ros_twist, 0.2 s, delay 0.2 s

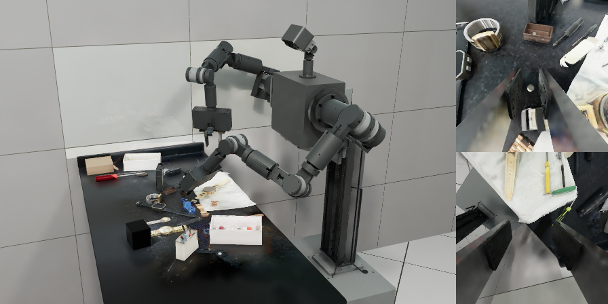R 357 -132 153, -9 -14 -99, 82 -58 0, 50. L 528 36 28, 36 -54 -76, -83 -56 0, 19. Camera 946 1680 811, -32 -88 -34, -94 34 0

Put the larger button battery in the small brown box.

right_twist: {linear: {x: 0.000, y: 0.000, z: 0.000}, angular: {x: 0.00, y: 0.00, z: 0.00}}
right_gripper: {position: 0.050}
left_twist: {linear: {x: -0.001, y: 0.001, z: -0.010}, angular: {x: 0.00, y: 0.00, z: 0.00}}
left_gripper: {position: 0.019}
